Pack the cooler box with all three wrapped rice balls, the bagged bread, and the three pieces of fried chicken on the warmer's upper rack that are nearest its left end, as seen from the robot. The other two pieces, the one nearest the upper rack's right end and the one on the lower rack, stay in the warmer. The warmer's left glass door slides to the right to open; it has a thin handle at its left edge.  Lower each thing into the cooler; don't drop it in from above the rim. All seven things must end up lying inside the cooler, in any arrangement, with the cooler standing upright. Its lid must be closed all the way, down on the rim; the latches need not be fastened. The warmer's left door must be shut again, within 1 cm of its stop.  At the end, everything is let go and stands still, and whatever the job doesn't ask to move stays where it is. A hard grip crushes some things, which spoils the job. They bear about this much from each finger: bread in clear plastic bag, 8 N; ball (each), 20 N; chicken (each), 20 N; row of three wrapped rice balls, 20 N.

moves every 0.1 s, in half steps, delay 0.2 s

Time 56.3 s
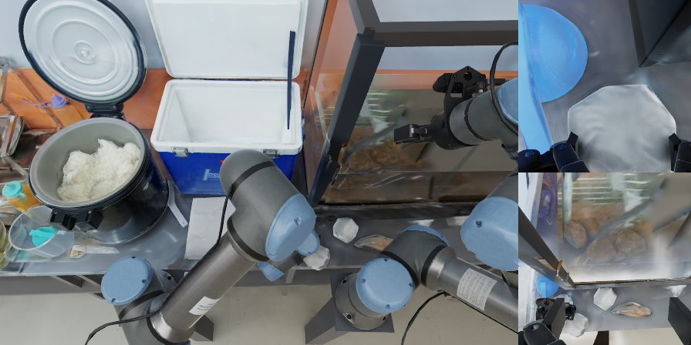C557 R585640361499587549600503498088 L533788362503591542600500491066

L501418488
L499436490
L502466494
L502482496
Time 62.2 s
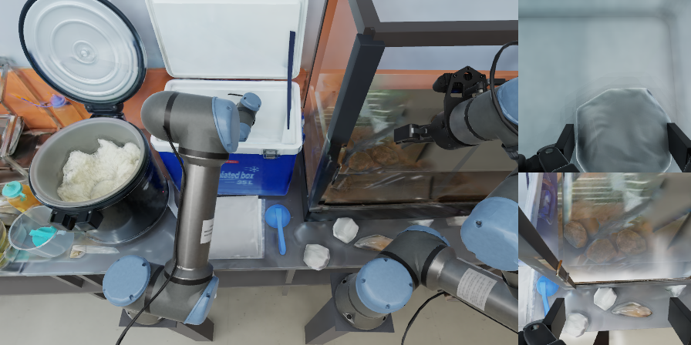C557 R585640361499587549600503498088 L456771455456590499501502600080

L511344459485530485500
L511344465490550479500
L514348469494554476500
L517348463494552472500
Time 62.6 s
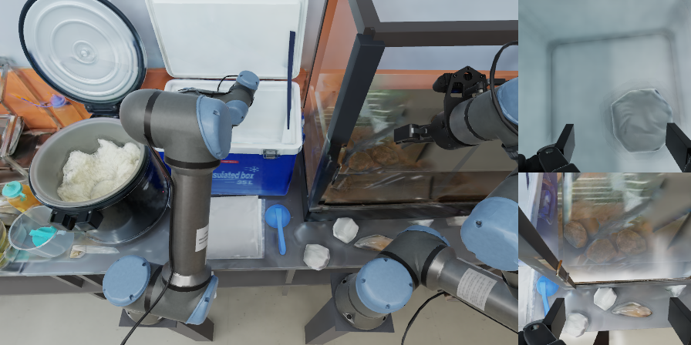C557 R585640361499587549600503498088 L458746448462592493512512599080

L520350454492548473500
L520358450488542473500
L518366452490540473500
L515388461490532477500
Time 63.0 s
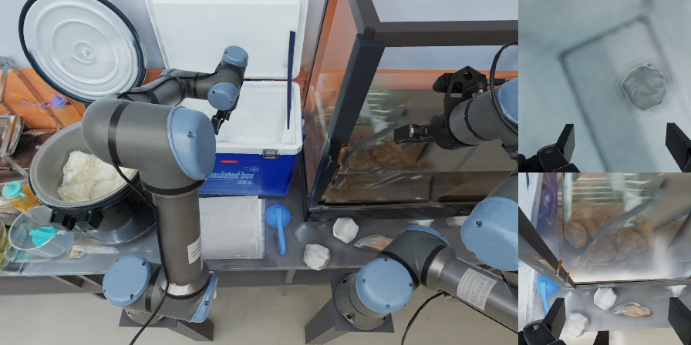C557 R585640361499587549600503498088 L461719441477597498544512589080

L513402467494528480500
L510432475495520488500
L509444481497514490500
L503470490498506494500
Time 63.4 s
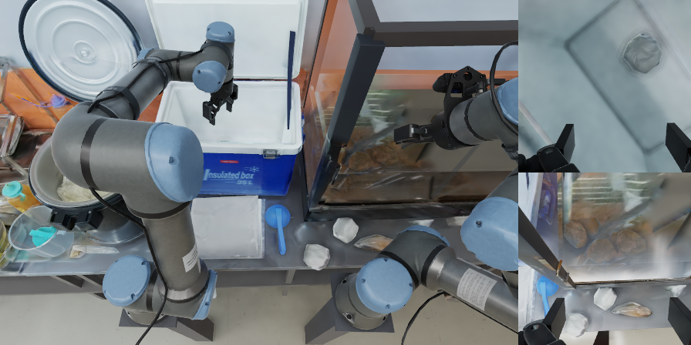C557 R585640361499587549600503498088 L464700434490599496562510578080

L502484496
hold
hold
hold
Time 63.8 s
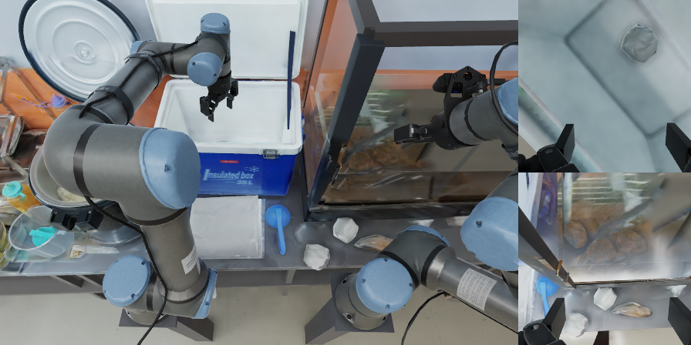C557 R585640361499587549600503498088 L464695432493600494566509575080

L506494479
L513490457
L524484418502498498500
L530480395504496496500
L538474369506494494507
